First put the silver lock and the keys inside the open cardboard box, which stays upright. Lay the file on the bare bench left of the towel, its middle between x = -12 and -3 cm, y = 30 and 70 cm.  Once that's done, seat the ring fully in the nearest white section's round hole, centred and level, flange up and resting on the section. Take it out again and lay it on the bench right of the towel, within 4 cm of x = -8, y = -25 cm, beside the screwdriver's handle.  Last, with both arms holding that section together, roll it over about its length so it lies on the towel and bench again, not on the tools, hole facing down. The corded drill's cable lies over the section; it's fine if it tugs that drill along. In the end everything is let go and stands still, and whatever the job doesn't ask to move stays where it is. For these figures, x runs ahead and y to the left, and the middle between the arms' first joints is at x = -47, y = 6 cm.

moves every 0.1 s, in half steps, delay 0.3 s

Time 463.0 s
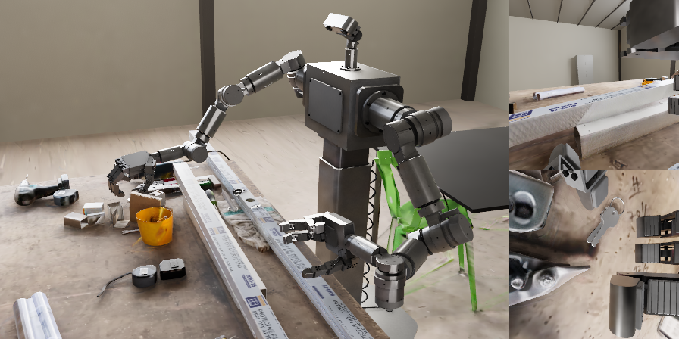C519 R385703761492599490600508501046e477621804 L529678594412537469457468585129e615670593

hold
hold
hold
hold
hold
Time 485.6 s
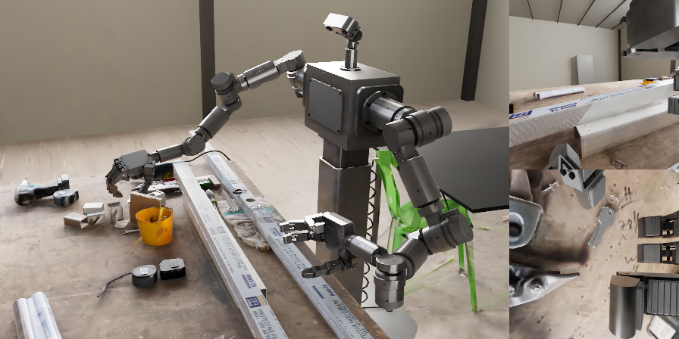C519 R385700756491600497600509503052e478625817 L529678594412537469457468585129e615670593

R520484492501488496522
R522486493502488494510
R522486493503490497500
R522486491503490497500
R515490495501492496500
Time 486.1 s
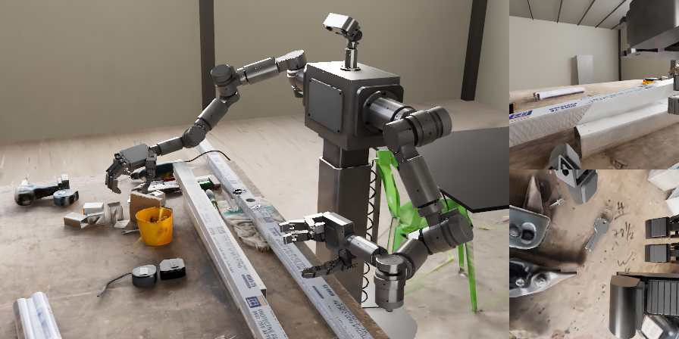C519 R388695755494600496599506509072e476619822 L529678594412537469457468585129e615670593

R517490495501492496520
R522490493503490497520
R520490490501490496510
R518492491501490496500
R517492495503490497500
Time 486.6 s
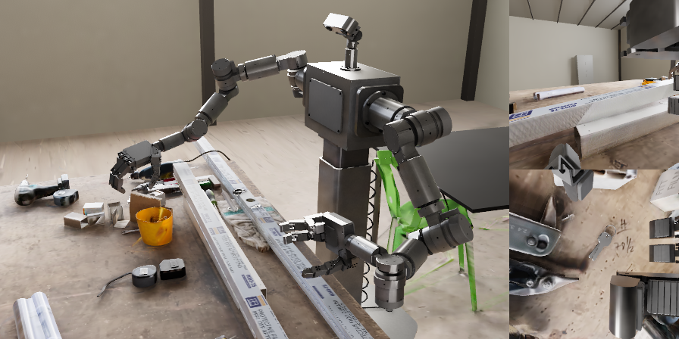C519 R393692752498600499598503518087e476614825 L529678594412537469457468585129e615670593

R515492495503492499500
R512494496501494498500
R512494496501496498520e498486499
R510494497501496498520e498484499
R508492494501494498509
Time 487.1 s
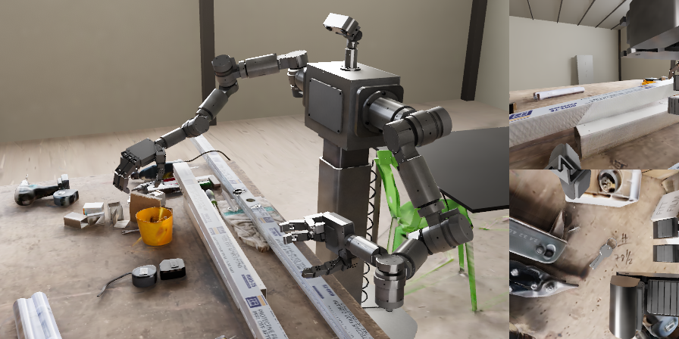C519 R398690750501600500597499526092e475611828 L529678594412537469457468585129e615670593

R510494495503494499500
R510496497
R508496496501496498500
R506496496
R505498498500496500500
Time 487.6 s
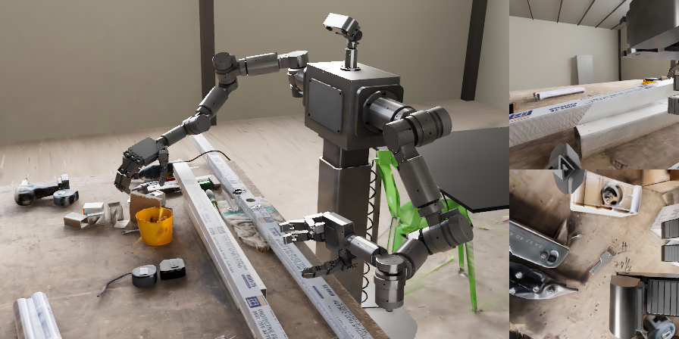C519 R401689749502600501595497530110e475609828 L529678594412537469457468585129e615670593

R505498498
R504498499503498499500
R504496499
R503496499e504510514
R503498497500498500500e504514514
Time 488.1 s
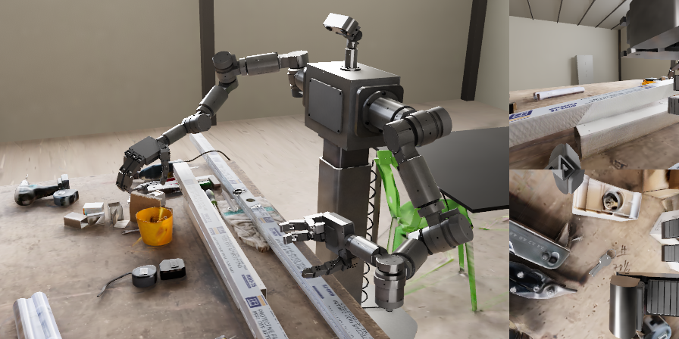C519 R403688749503600502594496533110e475608829 L529678594412537469457468585129e615670593

R504498499
R504498499500496500500
R504498499
R502498501
R505498498501498498500
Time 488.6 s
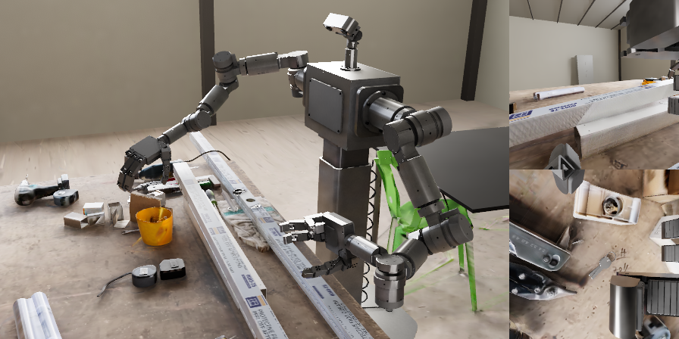C519 R404687748504600503594496535111e476609831 L529678594412537469457468585129e615670593

R503498497
R503498499
R504498499501498498500
Re504510508
Re502510507
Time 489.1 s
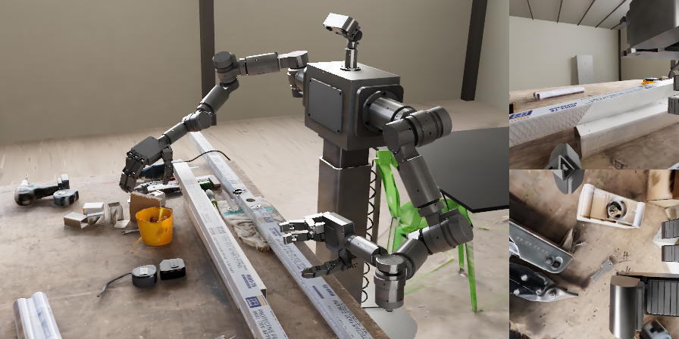C519 R405688748505600504593494537111e476609832 L529678594412537469457468585129e615670593

hold
hold
hold
hold
R501508503
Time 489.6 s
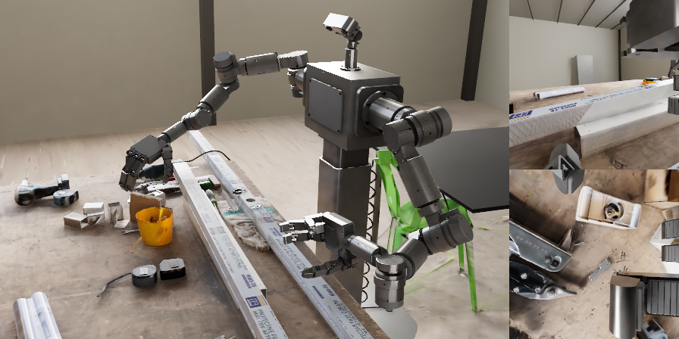C519 R405686748505600504593494538111e476610833 L529678594412537469457468585129e615670593

R503516503497498501500
R505518504
R504518508
R504516506
R501514503e507528509
R500512500e508530507
R501514503
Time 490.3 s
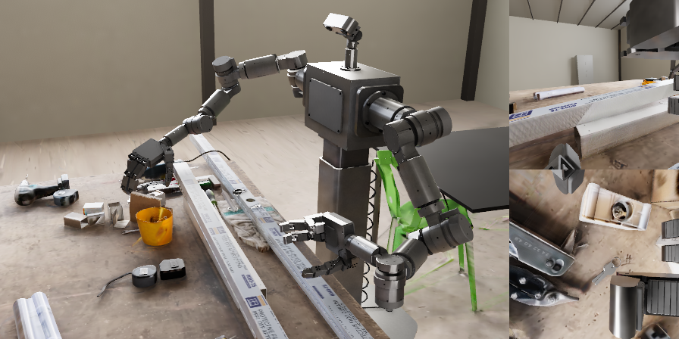C519 R406690749505600503592495538111e477615834 L529678594412537469457468585129e615670593

R501512503
R499508502
R500508500
R500508500
R499504502
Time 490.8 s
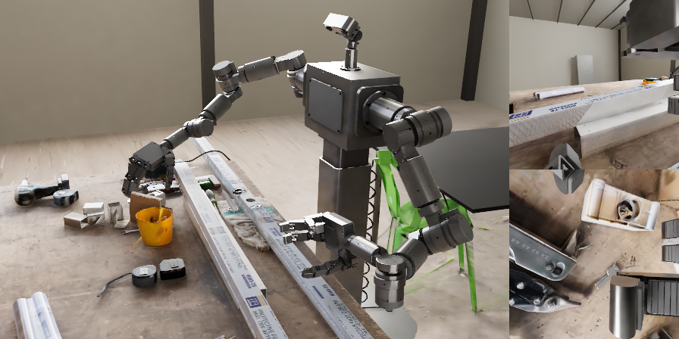C519 R407693749505600503592495538111e478620835 L529678594412537469457468585129e615670593

R500504500
R500506500
R500506500
R498504499
R500504500
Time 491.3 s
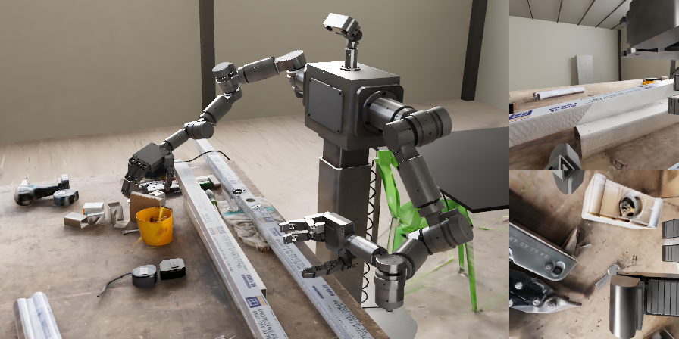C519 R406694749504600503592495538111e478621835 L529678594412537469457468585129e615670593

R500504500
R500504500
R500506500e495492490
R501506498e495490490
R499504497
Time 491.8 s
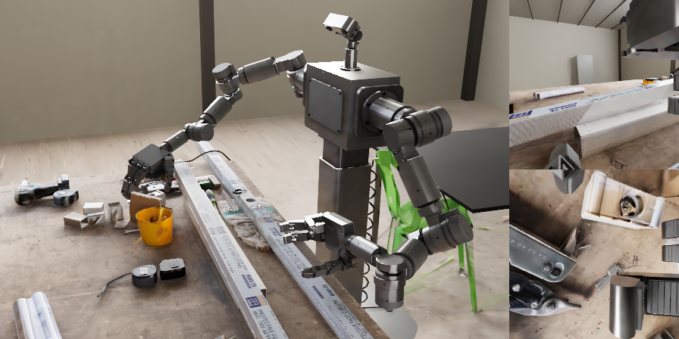C519 R406696749504600502592495538111e478621834 L529678594412537469457468585129e615670593

hold
R500504500
hold
R500502500500498500485
R500500500500498500485
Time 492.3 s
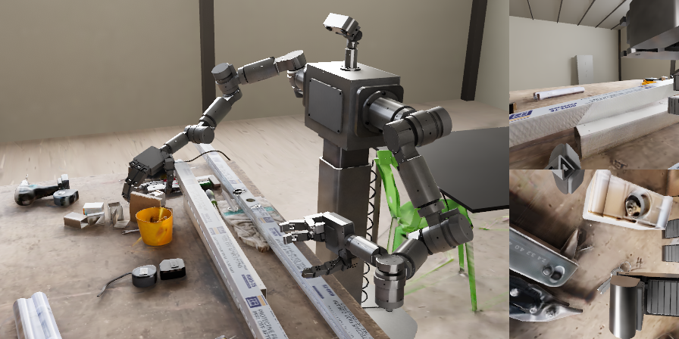C519 R406698749505600503592495538111e478621833 L529678594412537469457468585129e615670593

R498500499501500503507
hold
hold
hold
hold
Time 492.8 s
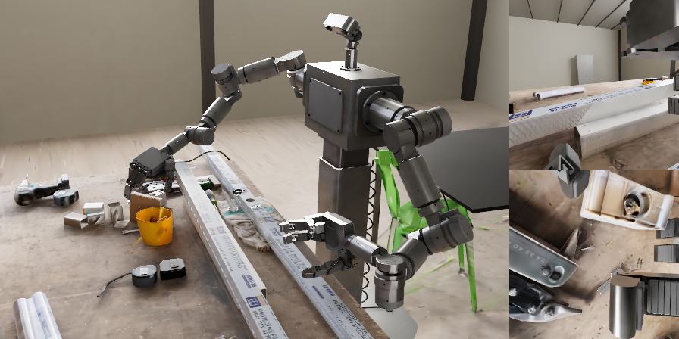C519 R406698749504600503592495539096e478621832 L529678594412537469457468585129e615670593

R500500500500500500484
R500500500500500500484
hold
hold
hold
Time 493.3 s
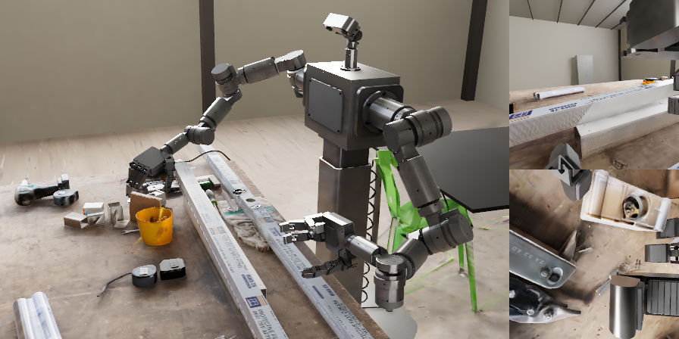C519 R407698749504600503592495539083e478621832 L529678594412537469457468585129e615670593

R500500500500500500506
R500500500500500500505
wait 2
R500500500500500500505
R500500500500500500505
R496488499
R492476497
R492472499
R494482498
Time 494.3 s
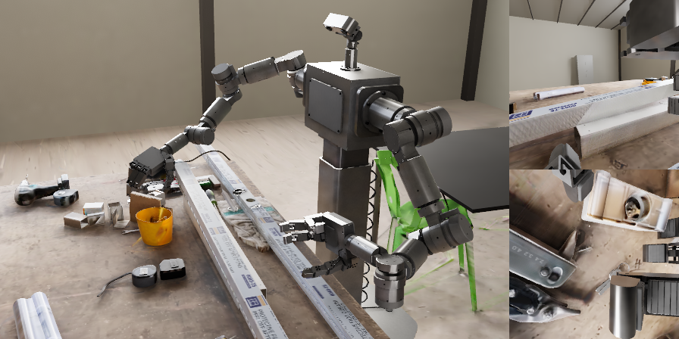C519 R406698749504600503592495539082e478621832 L529678594412537469457468585129e615670593

R498496499
hold
Re498492495
Re498492495
R499496497
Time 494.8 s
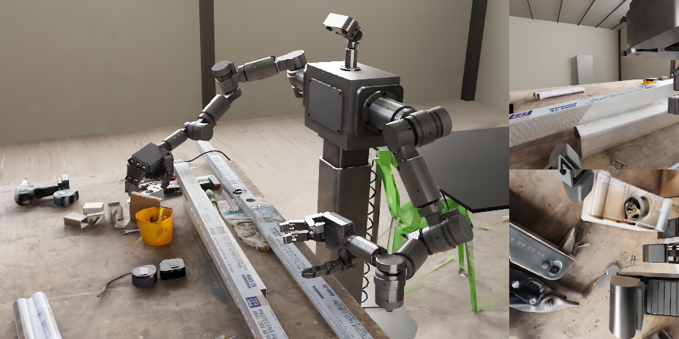C519 R406694749505600504592494539082e477619833 L529678594412537469457468585129e615670593

hold
hold
hold
hold
hold
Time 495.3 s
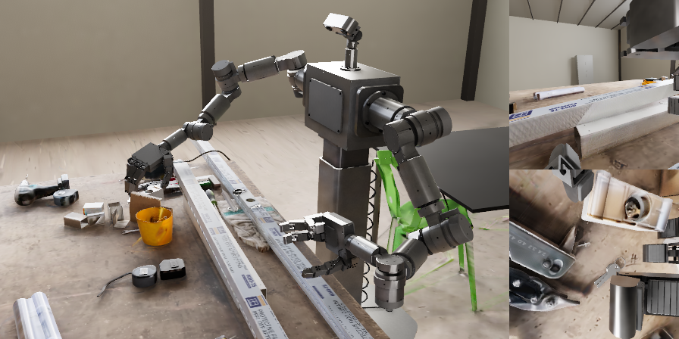C519 R405694749505600504592494539082e477618833 L529678594412537469457468585129e615670593

hold
R496500499500516500500
R492500497500530500500
R496498492496542494500e484436443
R493498495498550495500e486442431
R489500500499552496500e491456429
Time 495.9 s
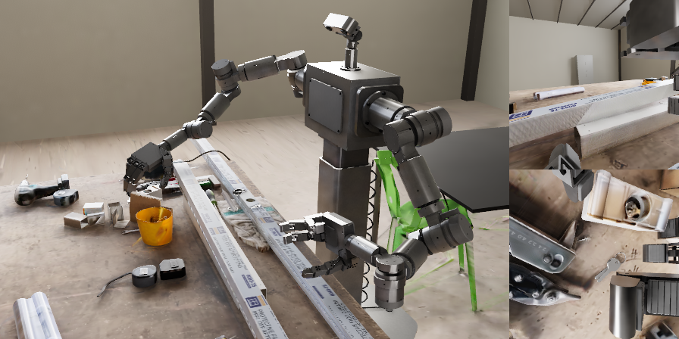C519 R404694749502600504594496535082e477616831 L529678594412537469457468585129e615670593

R492500499501548498500e496476433
R493498495499540497500
R492498493498536499500
R491498495500536500500
R493500495501536498500
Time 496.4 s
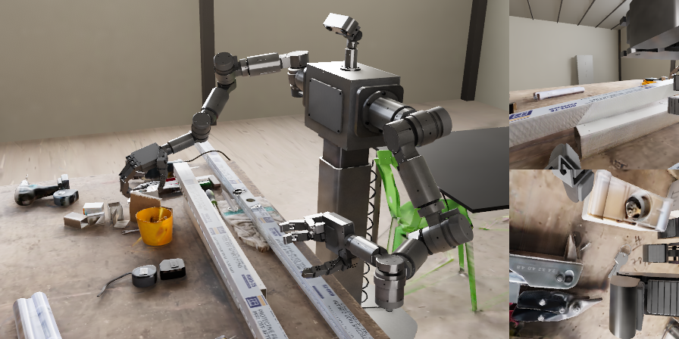C519 R402694749505600501600495497082e475607816 L529678594412537469457468585129e615670593

R491500495498538499500
R493502495498536499500
R498500495500520500500
R498500495500518500500
R494500498500526500500
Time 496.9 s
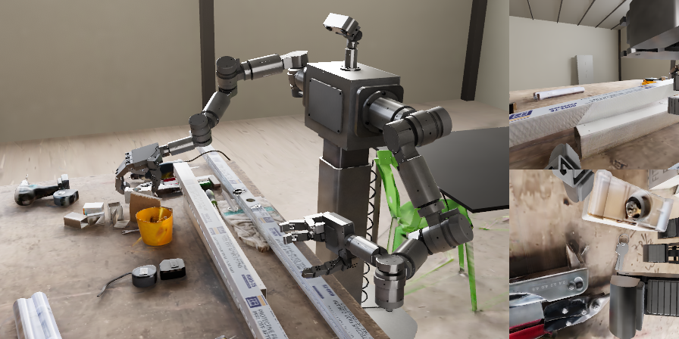C519 R398692748505600499593495464082e477610803 L529678594412537469457468585129e615670593

R498500495500522500500
R498502495500518500500
R495500496500522500500
R498502495500520500500
R498502495498514499500
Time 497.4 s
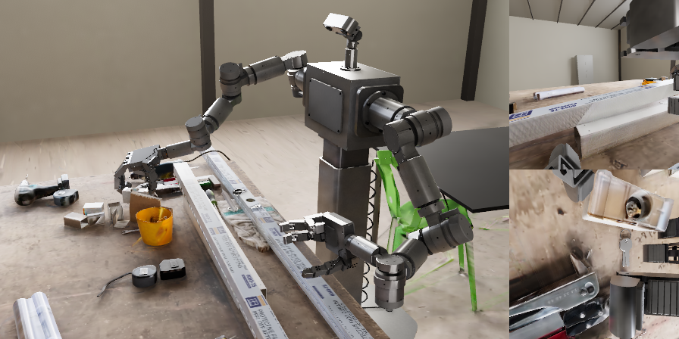C519 R397693747505600499584495446082e481614792 L529678594412537469457468585129e615670593

R499504496498508499500
R501504498
R500504500502502501500
R498504499e519506475
R499504497500504500500
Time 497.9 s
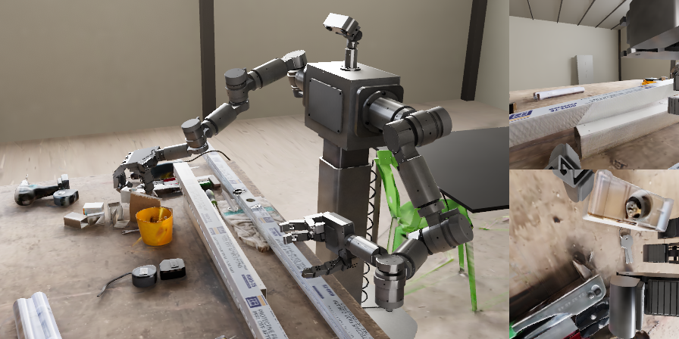C519 R397693747505600497576495435082e487618781 L529678594412537469457468585129e615670593

R501506496
R501506496e524508473
R501504498500502500500
R499504502
R498504499500504500500e520516479
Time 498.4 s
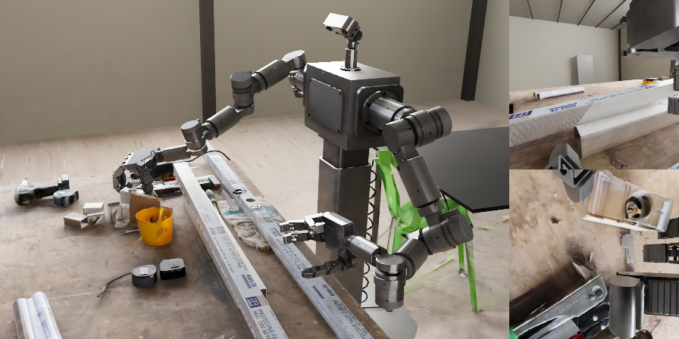C519 R396694747504600497574495433082e492620774 L529678594412537469457468585129e615670593

Re517514483
R500500494e510510491
R502502494
hold
hold
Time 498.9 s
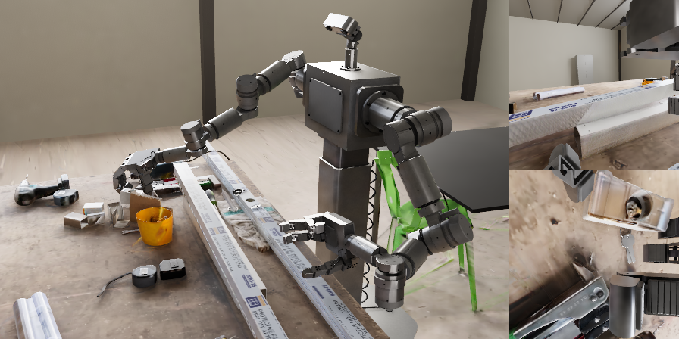C519 R396695747504600497573495432082e496621771 L529678594412537469457468585129e615670593

hold
hold
Re497494503
Re497492503
hold
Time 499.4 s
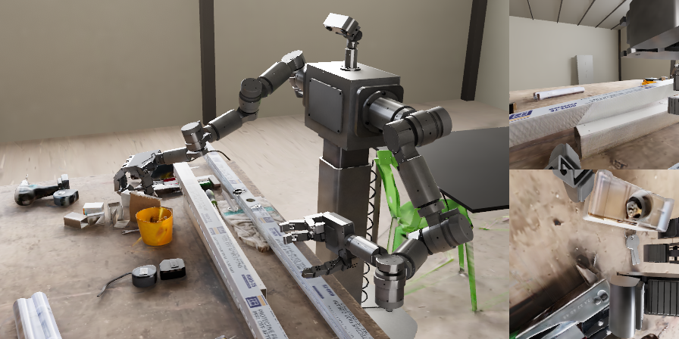C519 R397696746505600497573494431082e497623770 L529678594412537469457468585129e615670593

hold
hold
hold
R499502502
R499504502
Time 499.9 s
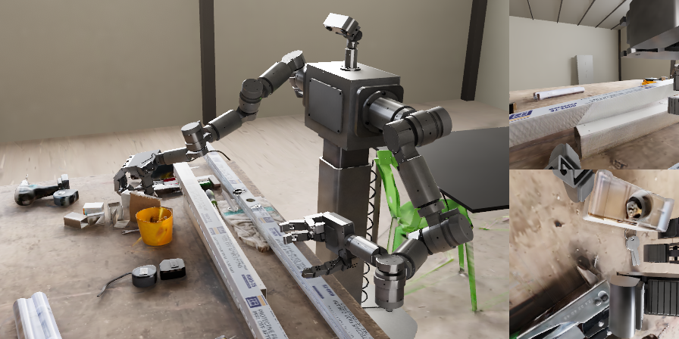C519 R397696746505600497573494431082e496623770 L529678594412537469457468585129e615670593

R499504502497500501500
R500506500
R499504502497500501500
R499504504496500501500e479490518
R499500504e484490516
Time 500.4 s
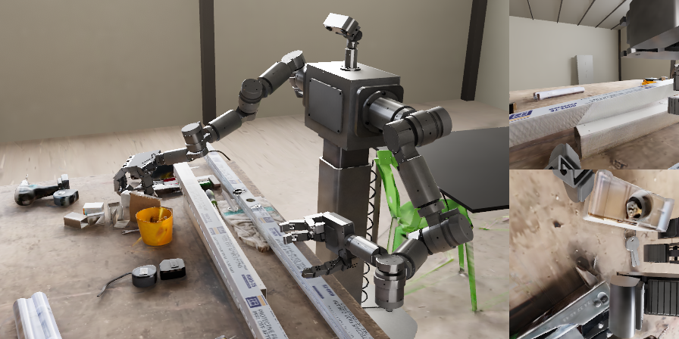C519 R397697746505600496573494432082e496623771 L529678594412537469457468585129e615670593

R496498505500500500535
R497498501500500500535
R500500500500500500513
hold
hold
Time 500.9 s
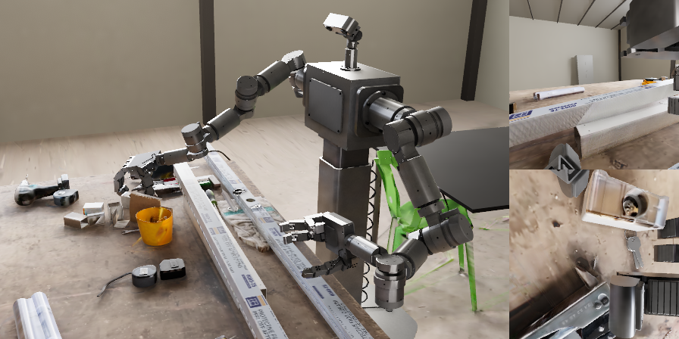C519 R396697746504600494573493432103e493621774 L529678594412537469457468585129e615670593

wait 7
R500488500
R500476500
R496470505
R499470504
R499472504
